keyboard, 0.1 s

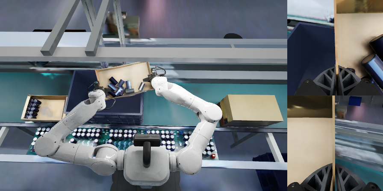R 39 876 745, -21 54 82, 97 -1 25, 3. L -318 880 641, -21 61 77, 97 2 25, 3. Camera 1369, -1 84 55, 100 2 0

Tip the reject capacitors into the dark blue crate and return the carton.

R> a5 r1 w2 x3 L> a5 r1 w1 x3
